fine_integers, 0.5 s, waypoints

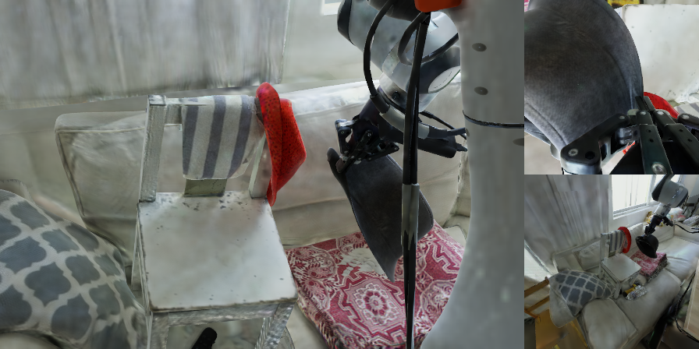R 555 -127 452, 23 40 -89, 16 88 44, 4. Camera -204 349 1153, 71 -30 -63, -39 -92 0
55520,-12651,45210,3149,28603,6459,357

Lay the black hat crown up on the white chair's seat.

49741,1546,40530,2508,31415,484,18
